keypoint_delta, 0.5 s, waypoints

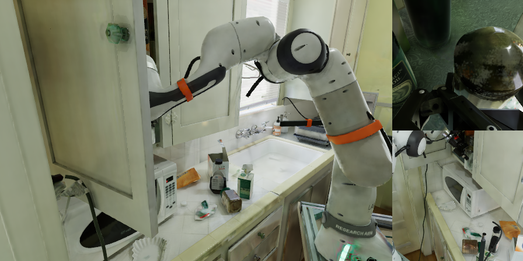R -193 231 811, 13 61 78, 99 -1 -15, 68. Camera 684, 0 30 95, 100 0 0

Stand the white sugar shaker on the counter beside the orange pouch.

R576473464514500489437501514
